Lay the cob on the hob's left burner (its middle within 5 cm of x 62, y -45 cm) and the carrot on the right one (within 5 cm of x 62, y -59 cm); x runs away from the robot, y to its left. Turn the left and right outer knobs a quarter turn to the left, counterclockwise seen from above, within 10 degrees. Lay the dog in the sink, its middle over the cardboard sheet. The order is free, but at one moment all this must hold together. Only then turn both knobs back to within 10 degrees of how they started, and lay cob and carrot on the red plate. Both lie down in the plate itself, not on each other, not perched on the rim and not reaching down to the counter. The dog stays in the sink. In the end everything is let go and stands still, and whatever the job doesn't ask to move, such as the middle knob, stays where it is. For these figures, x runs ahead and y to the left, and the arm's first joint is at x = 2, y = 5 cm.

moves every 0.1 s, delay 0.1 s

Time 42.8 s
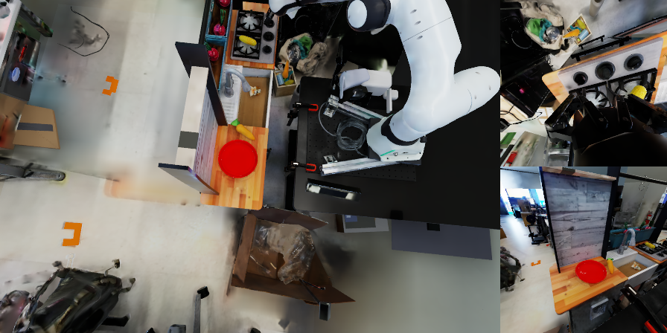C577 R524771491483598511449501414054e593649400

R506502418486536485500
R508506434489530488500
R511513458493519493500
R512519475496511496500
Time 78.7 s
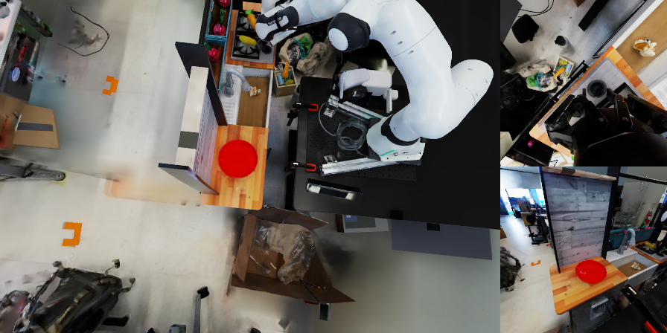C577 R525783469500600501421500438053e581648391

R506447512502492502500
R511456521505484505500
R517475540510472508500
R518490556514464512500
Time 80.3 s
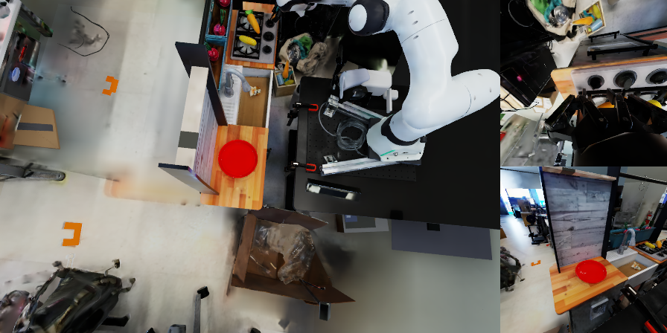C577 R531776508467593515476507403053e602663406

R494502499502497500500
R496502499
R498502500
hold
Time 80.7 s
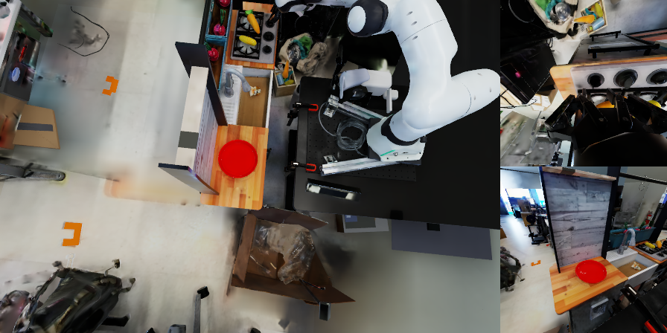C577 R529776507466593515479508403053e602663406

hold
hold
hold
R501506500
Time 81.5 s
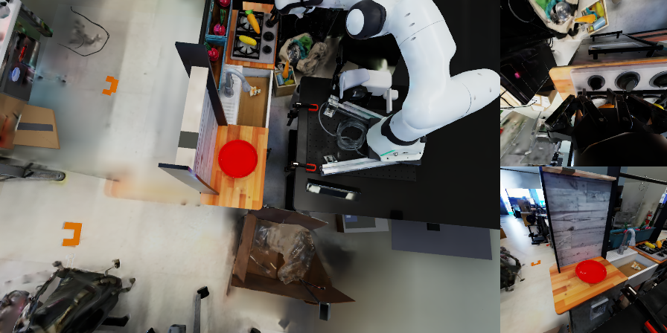C577 R530780507466593516478509403053e602667405

R498511500
R498510501
R498509501
R498509501
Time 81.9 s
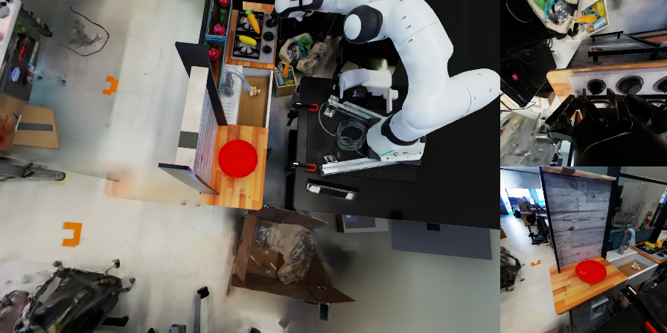C577 R530783507466593517478509403053e601671404

R499507500
R499505499
R499502499
hold
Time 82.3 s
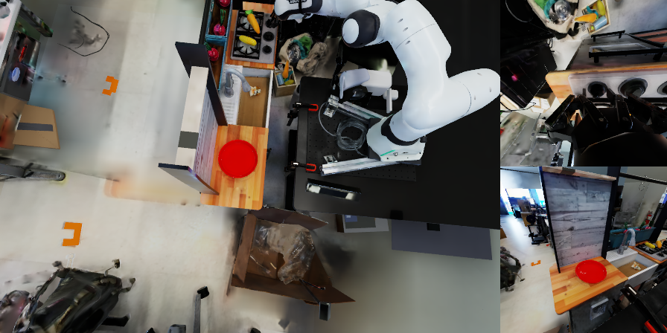C577 R530785508466592517478510403053e601673404

R499500498
R499500498
R499500498
hold
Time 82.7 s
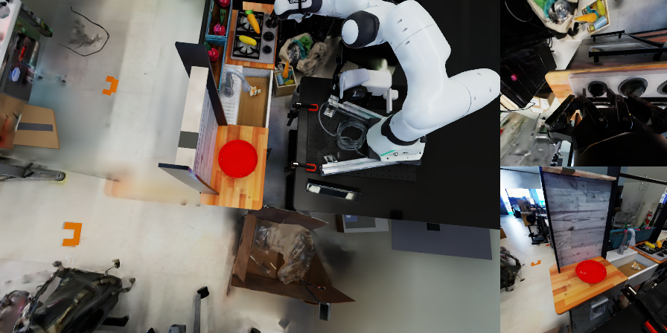C577 R529785507466593516478509403053e601674404

hold
R501501499500500500460
R501501500500500500460
R501500500500500500460
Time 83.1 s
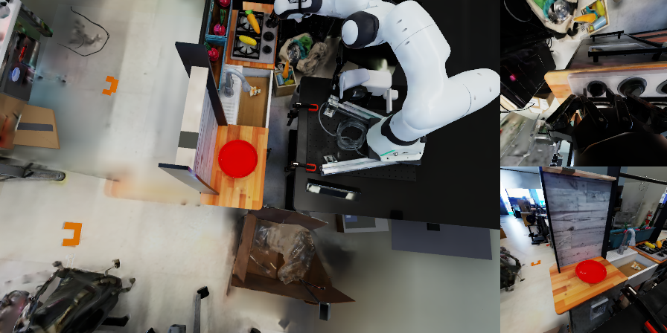C577 R529785507466593516479509403040e601674404

R501500500500500500460
R501499501501501500465
R501499501501501500465
R501499501501501500465
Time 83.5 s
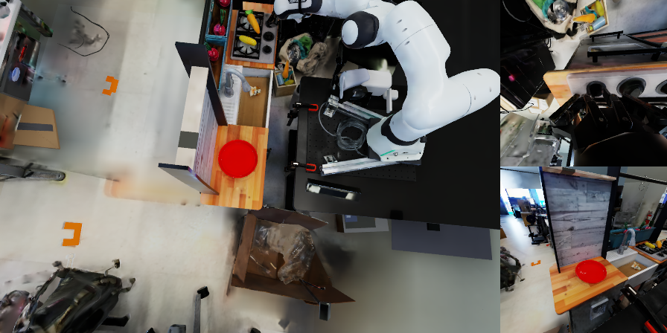C577 R529785507466593515479508403036e601674404

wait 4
R501499501500504500490
R501499501500507500490
R501499501499513500490
R501499501499519501490
R501499501499523501490
R501499501499525501490
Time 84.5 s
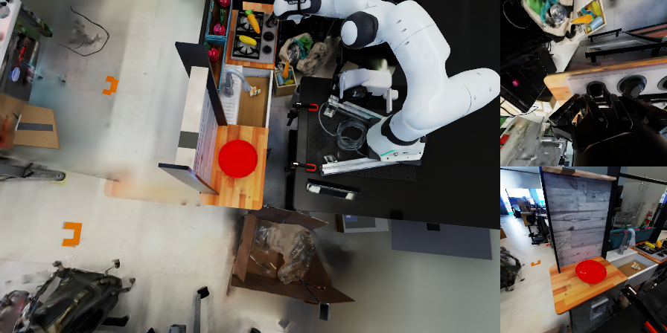C577 R529785507468593518467507406036e600673403

R501499501499526502490
R500499501499526502490
R500499501499526503490
R500499501499526503490
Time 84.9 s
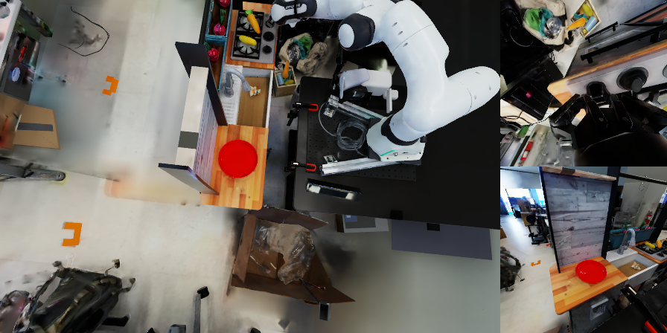C577 R529785507473593523447505416036e597671402

R500499501499526504490
R500499501499526504490
R500499500499527504490
R500499500499527504490
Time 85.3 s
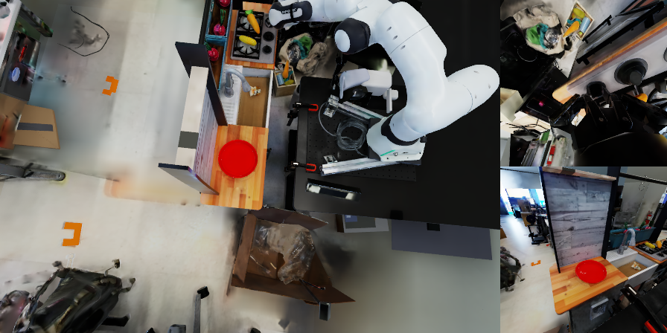C577 R529785507477593527429503430036e594671400

R500499500499527504490
R499499500499526504490
R499499500499526504490
R499499500499526505490
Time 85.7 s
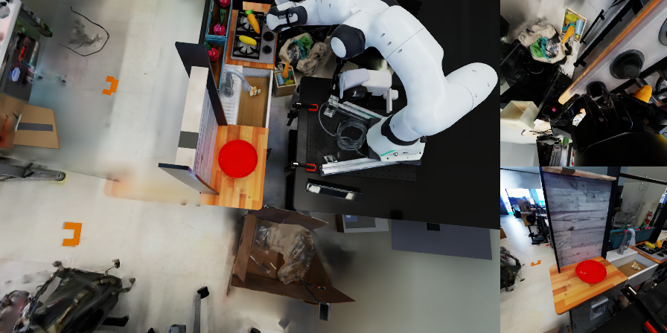C577 R529785507482593532415502448036e590671398

R499499500499526505490
R499499500499527505490
R499499500499527505490
R499499500499526504490
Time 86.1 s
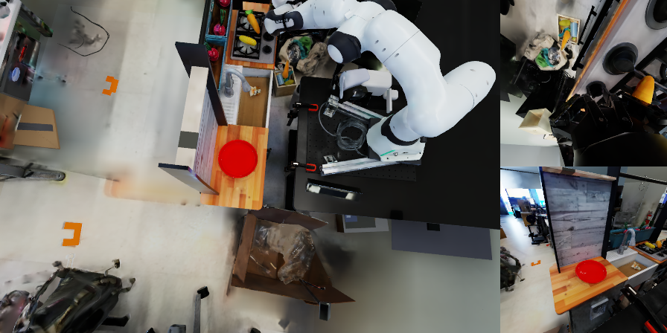C577 R530785507488593535405499469036e587672395

R499499500499526504490
R499499500498526504490
R499499500498526505490
R499500500498526505490
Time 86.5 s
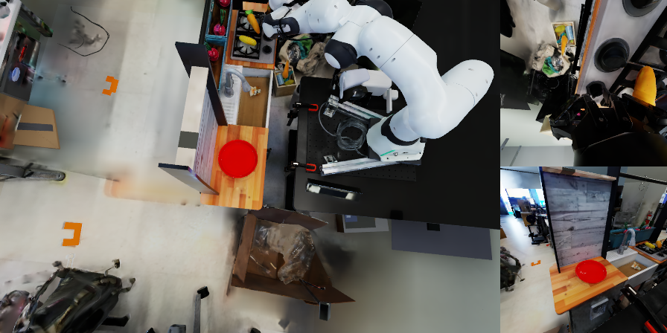C577 R530785507493592538400496492036e585673393

R499500500498526505490
R499500500498526504490
R498500500498523504490
R498500500498519504490
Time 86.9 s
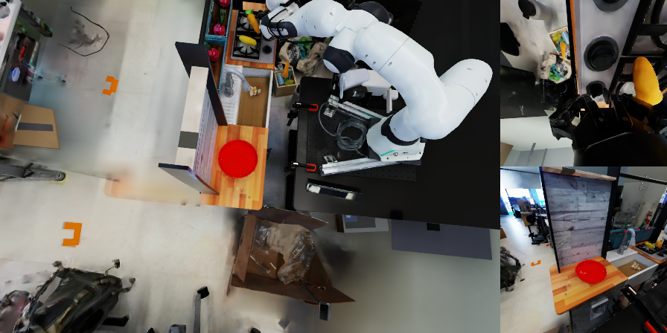C577 R530785507500592539401494514036e584676392

R498500500498514503490
R498500500498509503490
R498500500499507503514e505503503
R498500500499505503513
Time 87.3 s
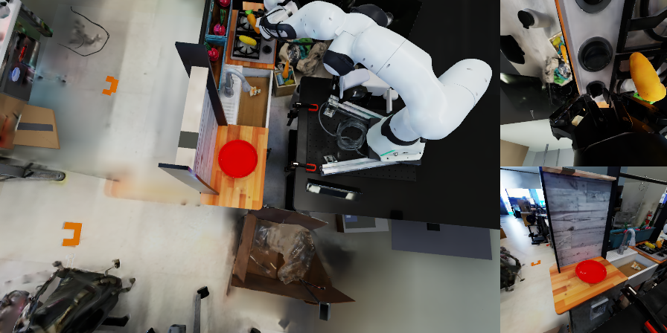C577 R530785507502592538403493521036e585677392

R498500500499504503513
R499500500499502502506
hold
hold
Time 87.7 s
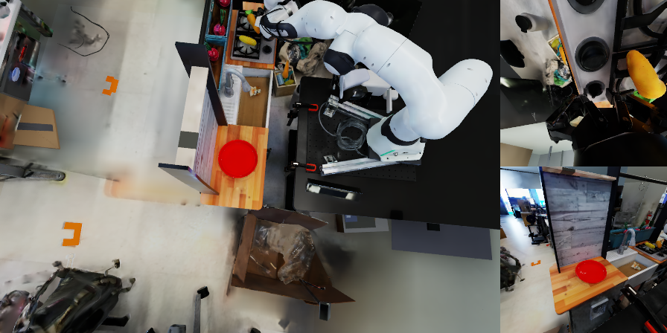C577 R529785507501593538404491525049e586678392

hold
hold
hold
hold
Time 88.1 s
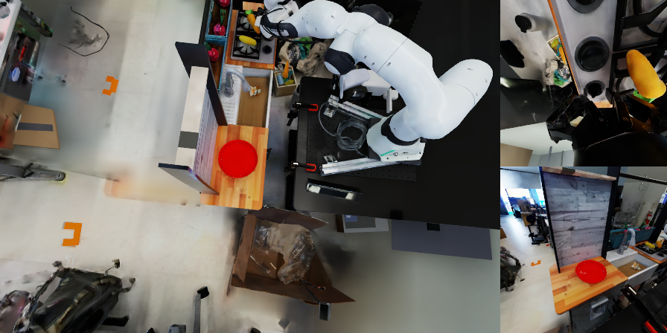C577 R529785507501593538404491525048e586678393

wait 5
R500489499
R501477500
R498459499499500500514
R495445498500499499514
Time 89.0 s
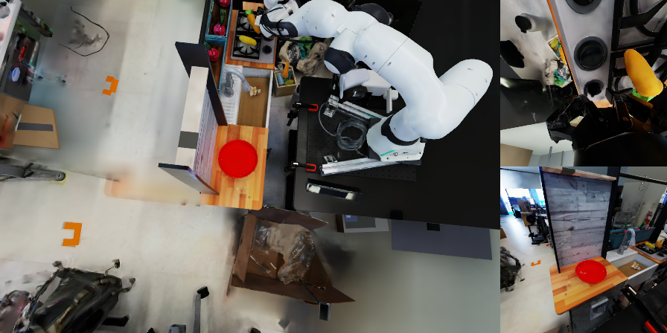C577 R528781508500593538404490526051e585674392

R493450495501489498511
R493462492502480496500
R489476489503470495500
R486485487504464494500
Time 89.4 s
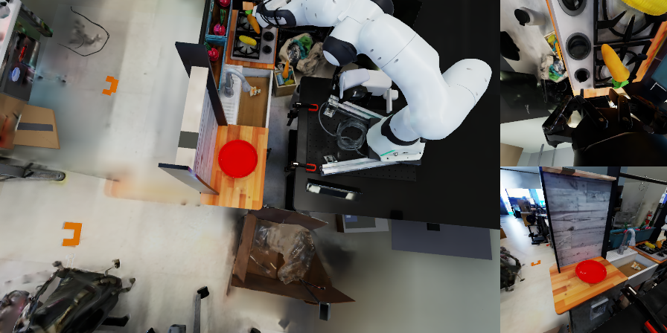C577 R521768508495592540401490510063e581664391

R480489487505460494500
R477489489506458494500
R480488492506462494500
R484489495505466495500
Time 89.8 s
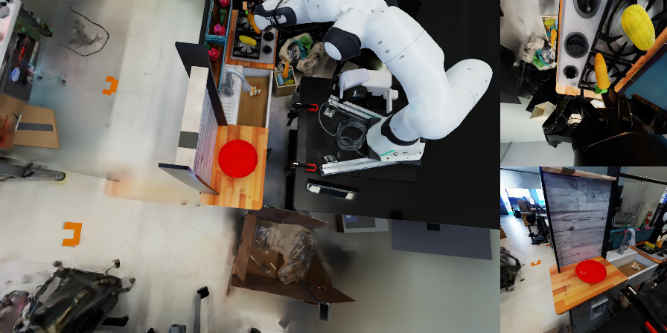C577 R511766503483590540405495470063e581659392

R491491498504474496500
R497493500504481497500
R503496502503488497500
R507498503502493498500
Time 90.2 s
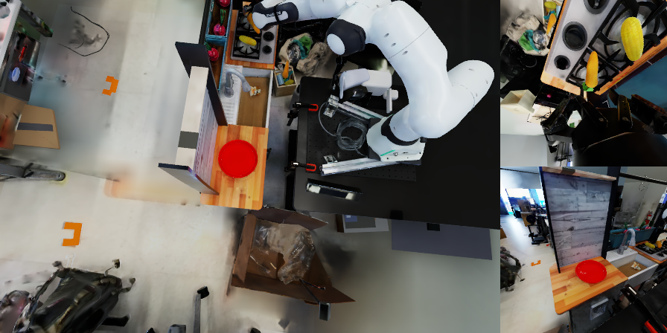C577 R506763501476589538414498449063e582658393

R509499503502496498500
R511499504502498499500
R511499505
R512500505
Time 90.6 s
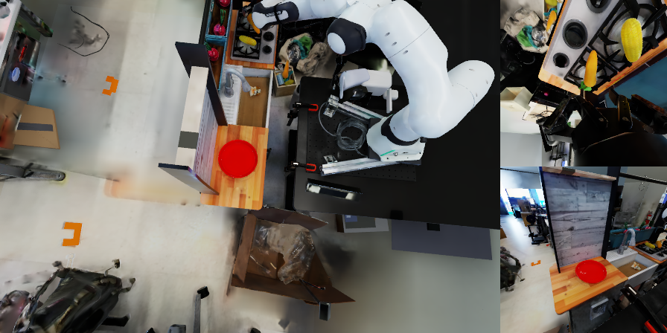C577 R505763501475589538415499447063e583657393

R511500503
R508500502
R504499500
R501499499
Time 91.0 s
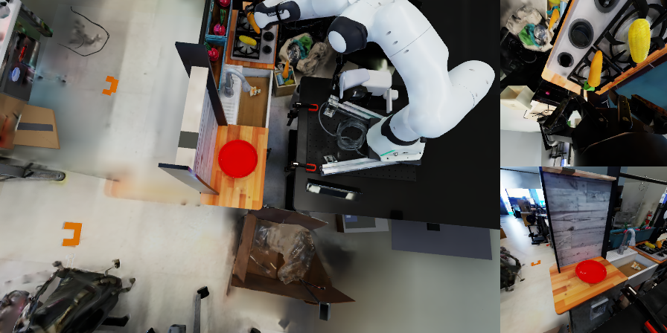C577 R508763503476589539415500447063e583657394

hold
hold
hold
hold
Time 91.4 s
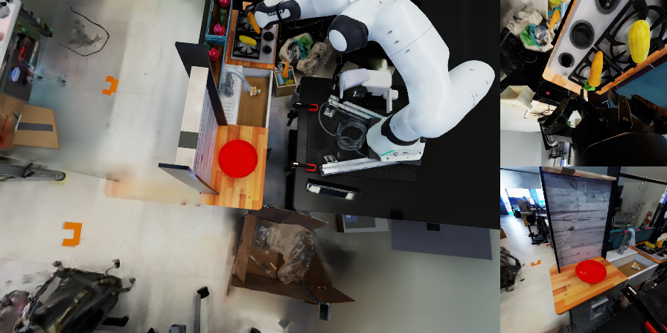C577 R508763502476589538415500447063e583656394

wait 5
R500512500
R499524499500502500500
R499535499
R497541501
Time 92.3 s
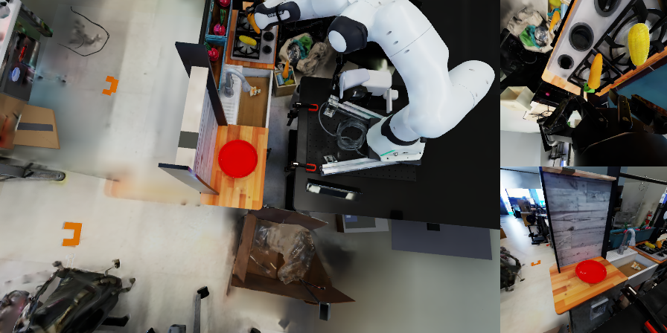C577 R509767501477590537416500446063e583658393

R494538504501503501500
R493533507502503502500
R492526507502502502500
R492520507
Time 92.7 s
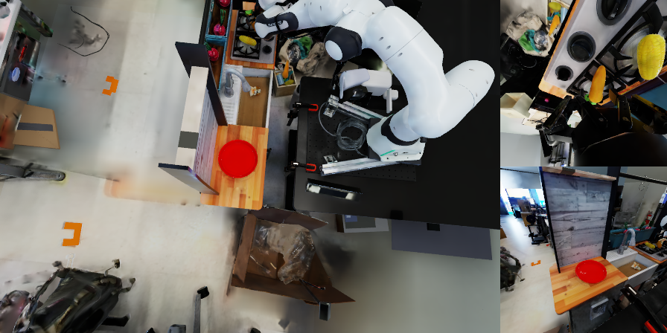C577 R509777500478590538415501447063e583666393

R492513507
R494508507
R495505506
R497503505
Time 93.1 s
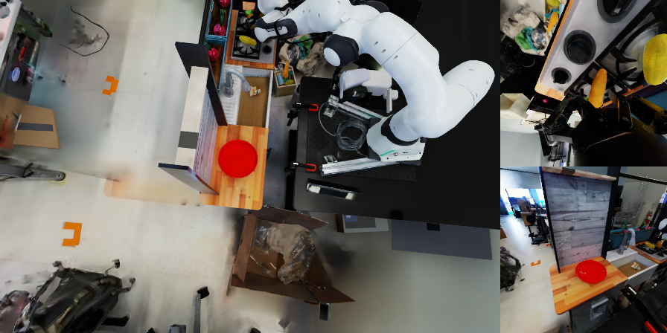C577 R508779501477589539416501447063e584672393

R497503504499503501460
R498503504499503501460
R497501505500502501460
R495497506501501502460
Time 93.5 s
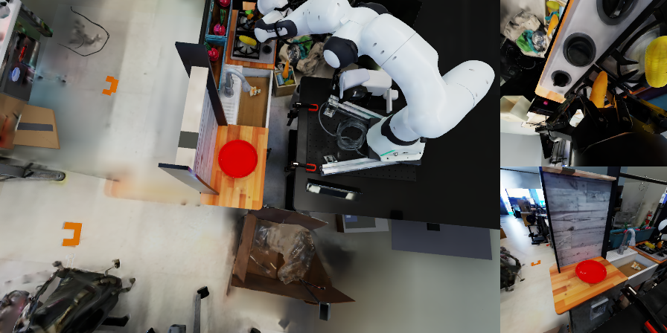C577 R509781500478590538415501448040e584673393

R495493504501500501460e501501501
R496494504501500501470
R497494503501500501478
R497494503501500501478
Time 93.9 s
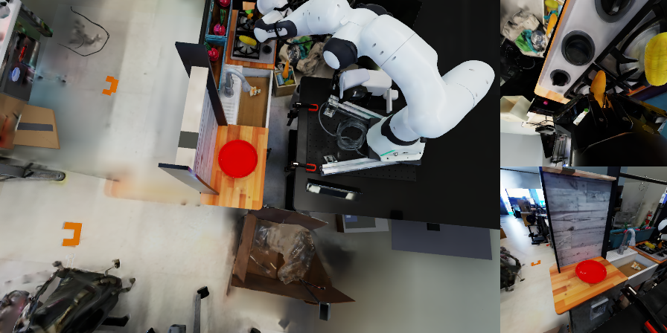C577 R508781501478590538414500449022e585674393

R497494503501500501478
R497494503
R497494503
R497494503
R497494503
R496494503
R496495502
R497496501
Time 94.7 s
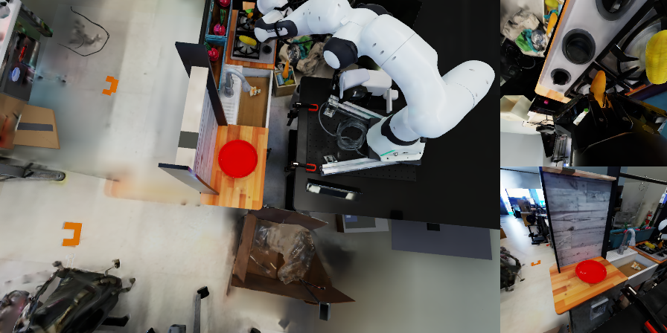C577 R508780501477589539414500449022e585674393

R498498500
hold
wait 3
R501487500
R501474500
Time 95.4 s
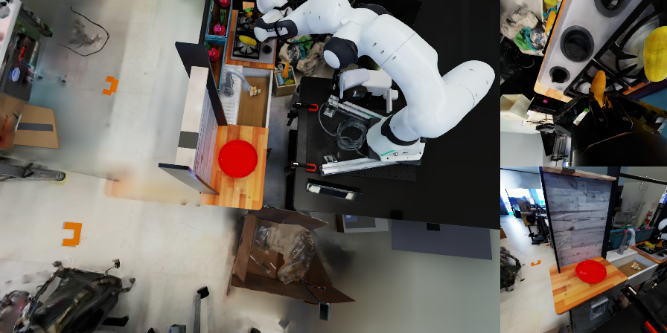C577 R507779502476589539414500448022e585672393

R504454493
R508440484
R519446457497500497490
R529457431496499496490
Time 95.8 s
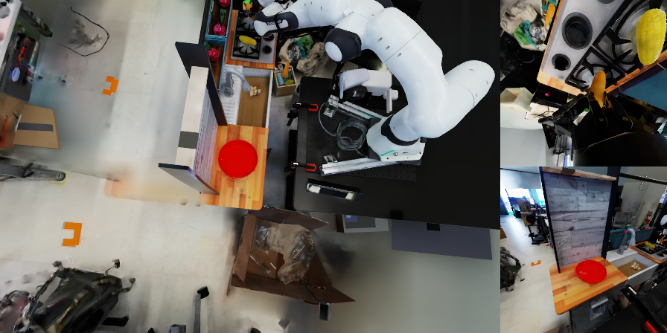C577 R505765504474586543414499449022e583660392

R543478404495499495490
R565507378491500492490
R585535359489501490490
R597548348488502489490
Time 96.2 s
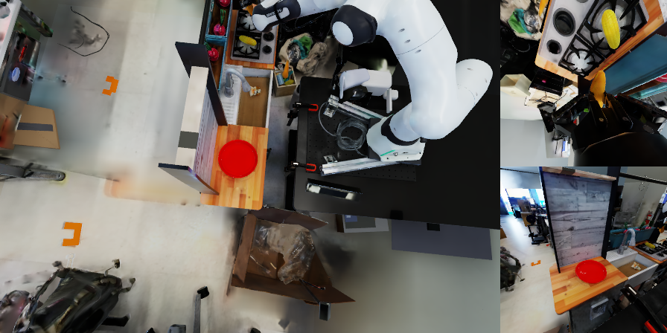C577 R500747491468582546416497446022e580638386

R597553341486498487490
R594551339484493484490
R585550343481486481490
R570542358482480480490
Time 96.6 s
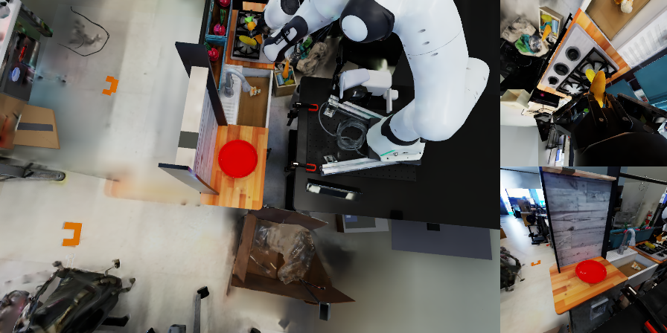C577 R515762452473590535420499440022e579624378

R543522380486475484490
R523508396489473487490
R513501402494472491490
R509498403497471493490
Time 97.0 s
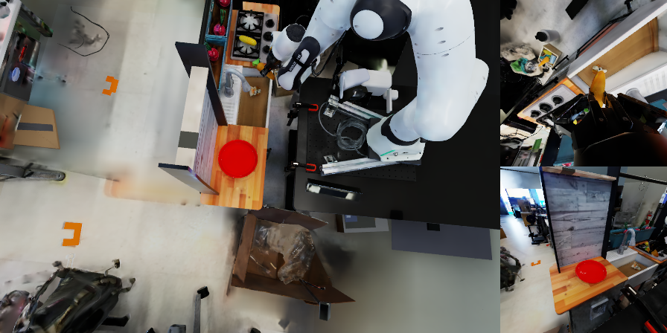C577 R521771417478596516438499422022e579617372

R507495403499471495490
R504493404501471497490
R498491407501471499490
R493491410502472501490
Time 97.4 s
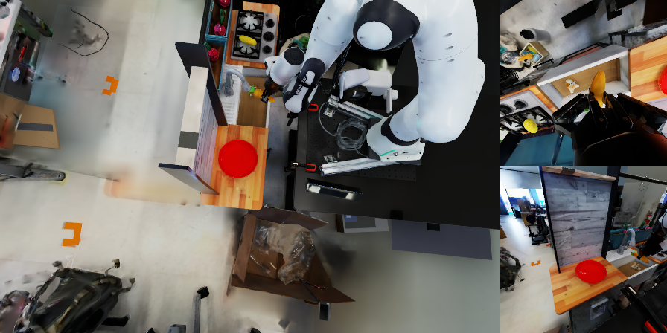C577 R518772385476597507464498407022e575614363

R485491414502472504490
R479492418503472506490
R473493421502472508490
R469496424502472509490
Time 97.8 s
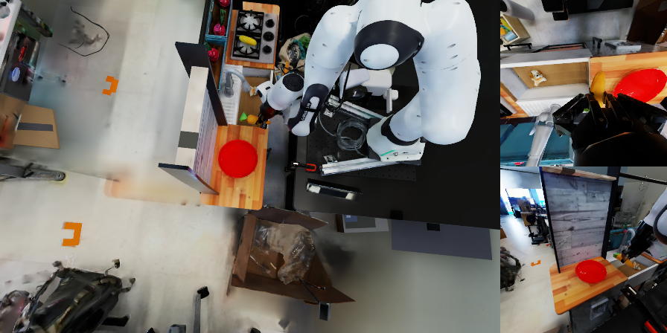C577 R510769355468595499492496400022e571614352

R466500427502472509490
R461503429503473509490
R461506438503476509490
R463507445503478508490
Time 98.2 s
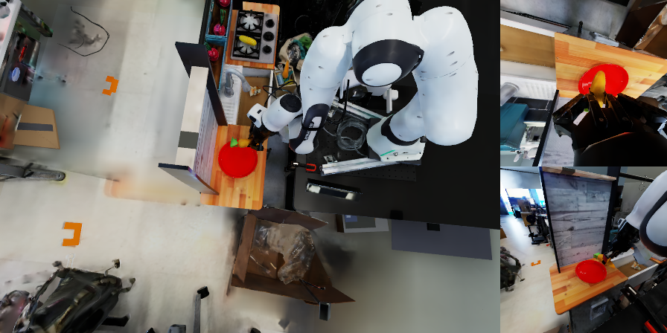C577 R499767329461591488520496402022e568616344

R472508463503483506490
R479508478503488505490
R487507495503493503490
R493507504503496502490
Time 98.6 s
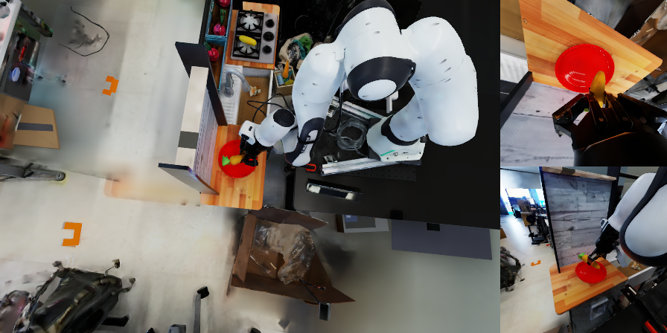C577 R492768316458589483534497406022e565620340

R496506508503498501490
R498505509503498501490
R499505509
R499505509
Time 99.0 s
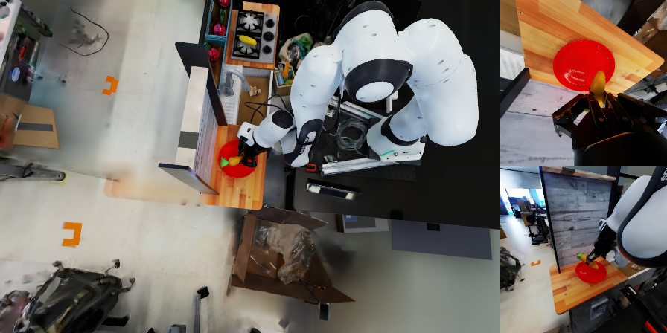C577 R492768316458589482535498406022e564621340

R499504509
R499503507
R500502504
hold
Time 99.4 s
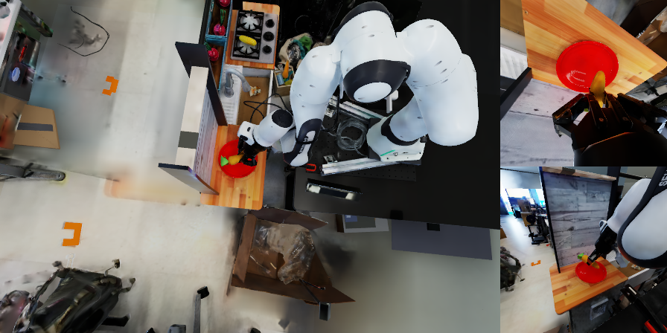C577 R491770318458589483536500407022e564622340

hold
hold
hold
hold
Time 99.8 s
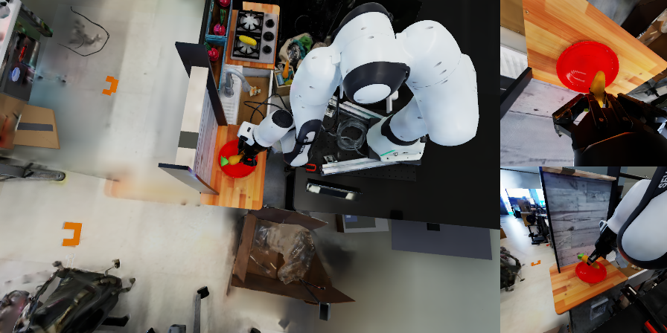C577 R491770318458589484537500407022e564622339

hold
R500508500
R500518499
R500526498
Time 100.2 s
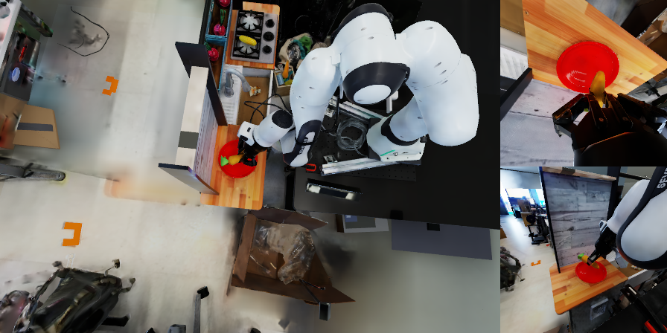C577 R492771318458589484536500407022e563624339

R499531498
R498532498
R497532499
R497527499
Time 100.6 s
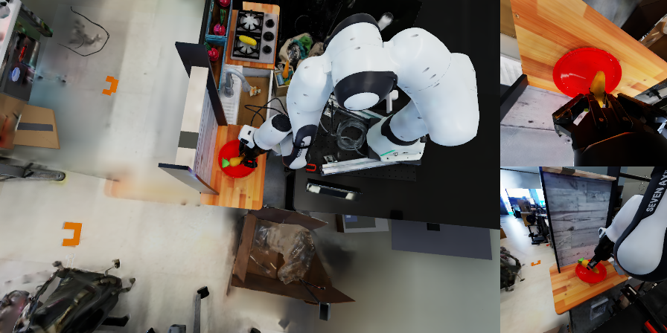C577 R492779318458589484536500407022e561630338

R496524499
R496516499
R496509499
R497504499499500500524
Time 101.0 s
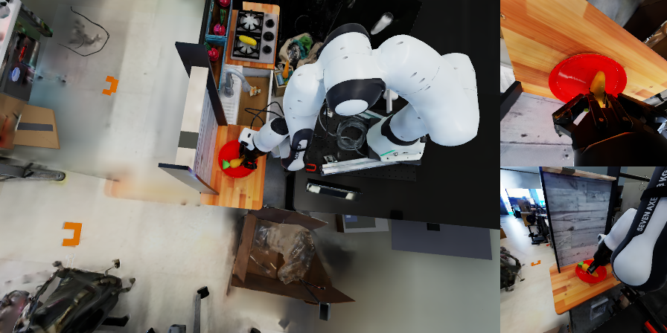C577 R492785318458589484536500407022e559635338

R498501500499500500524
R499500500500500500524
R501500499499500500516
R501500499499500500507
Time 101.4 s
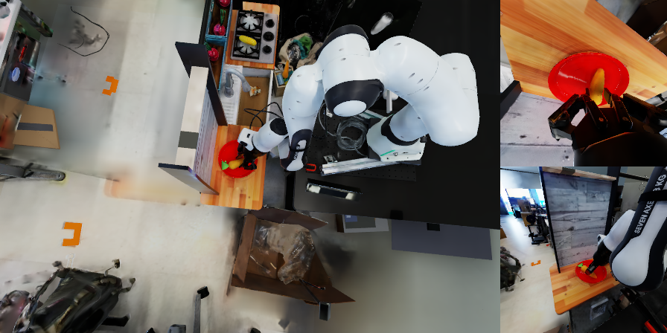C577 R491785318457589484536501407047e558636338

R502501499
R501500499
hold
hold
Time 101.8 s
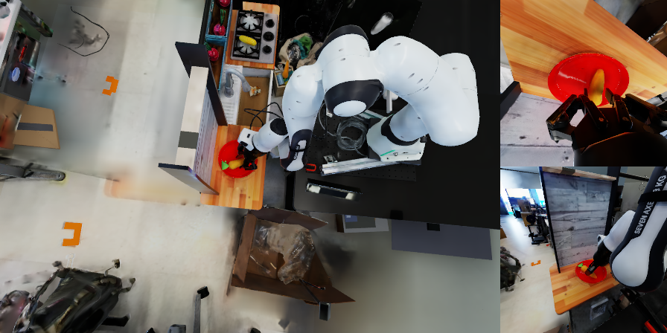C577 R491785318458589484536500407047e558636338

hold
hold
hold
hold
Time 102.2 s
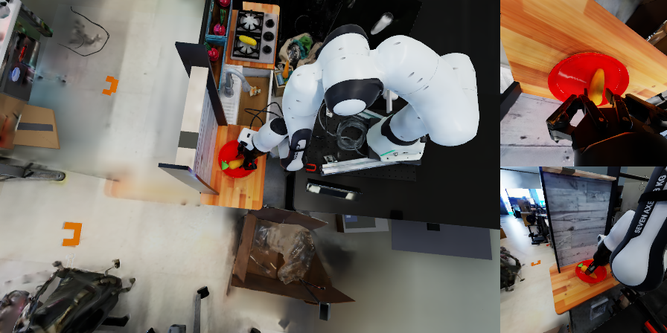C577 R491785318457589484535500406047e558636339

hold
hold
hold
hold
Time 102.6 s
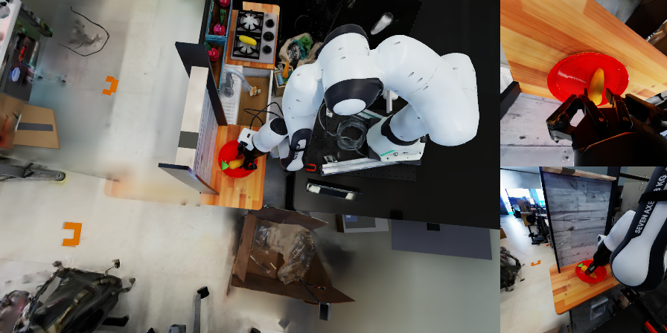C577 R491785317457589483536500407047e559636339

R501487501
R501473501
R505456508501501499516
R511441515501502498516
R527447537501505496513
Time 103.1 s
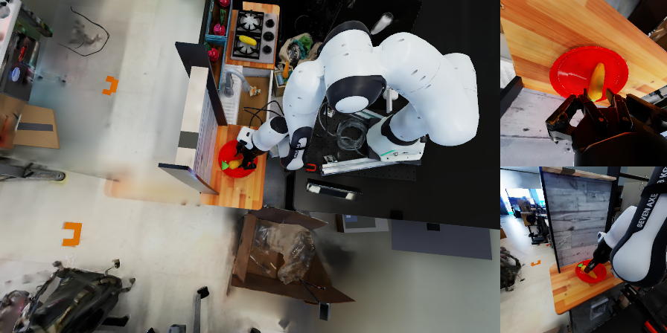C577 R489778318455588483536501407058e561631341

R542458557500509494500
R554472575500512492500
R560481583500514491500
R561484585499514492500
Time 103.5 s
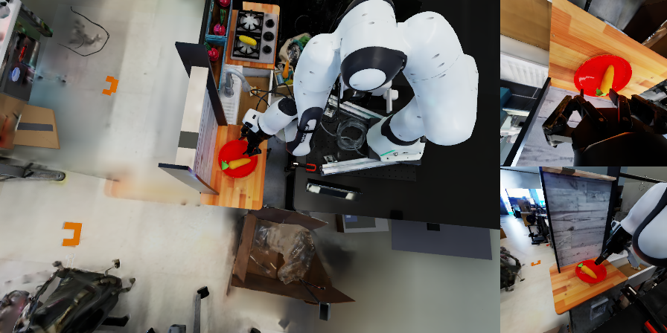C577 R499770338456589488527500404063e567621351

R559484584499514492500
R555484586500514493500
R551485587500515493500
R545486589500515493500
